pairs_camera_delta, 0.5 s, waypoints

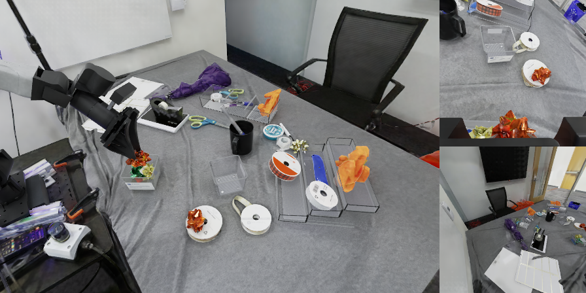R -238 19 683, 76 60 27, -4 45 -89, 37. Camera 623, -6 -74 -67

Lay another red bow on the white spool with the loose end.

position x=+43 y=+3 z=-15 rotation rx=+3.0 ry=-0.7 rz=-5.2 grip=-4
